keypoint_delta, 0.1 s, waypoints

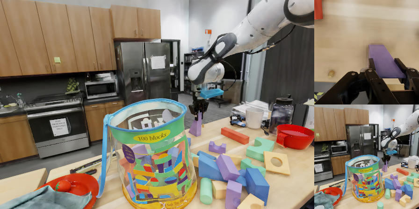R 225 321 804, 0 100 -1, -87 0 -49, 35. Camera 437, -2 27 96, 100 7 0

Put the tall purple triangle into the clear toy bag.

R504464518469500483531500517
